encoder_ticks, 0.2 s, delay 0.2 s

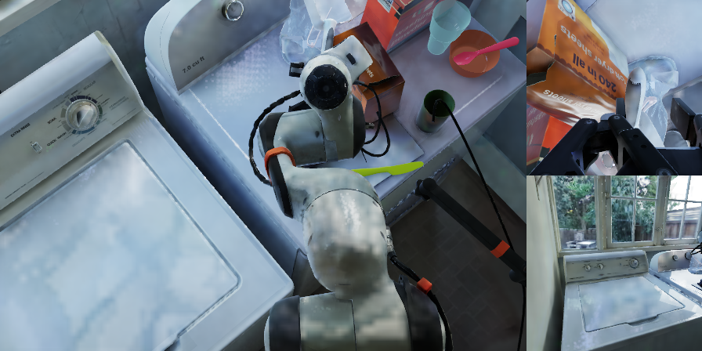R joints -31 31 -11 -98 -4 163 15, 600 -538 185, 35 -45 -82, 78 62 0, 44. Camera 216 -5 1295, 25 -24 -94, -68 -73 0
1692,2395,1918,929,2002,3903,2223,44

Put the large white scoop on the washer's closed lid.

1688,2403,1919,945,2009,3895,2222,44
